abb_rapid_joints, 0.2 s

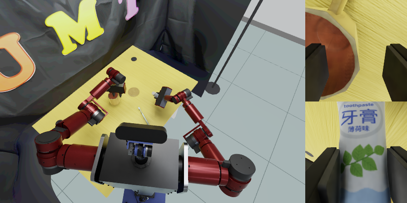R joints 155 -109 48 35 -149 53 140, 575 -31 119, 53 43 -73, -84 30 -44, 32. L joints -145 -102 125 -45 -21 96 -32, 553 280 114, 2 0 -100, -2 -100 0, 42. Camera -141 -43 1209, 52 3 -85, 10 -99 2
T_ROB_R: MoveAbsJ [155.0,-108.6,47.9,35.4,-149.4,53.2,140.3], vmax, fine, tool0;
T_ROB_R: g_MoveTo 31.8;
T_ROB_L: MoveAbsJ [-145.1,-102.1,124.9,-44.6,-21.4,96.3,-32.1], vmax, fine, tool0;
T_ROB_L: g_MoveTo 42.4;

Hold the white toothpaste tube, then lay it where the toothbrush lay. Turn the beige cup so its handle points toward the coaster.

T_ROB_R: g_MoveTo 26.4;
T_ROB_L: MoveAbsJ [-145.5,-102.0,124.8,-45.8,-21.5,97.6,-32.5], vmax, fine, tool0;
T_ROB_L: g_MoveTo 41.6;
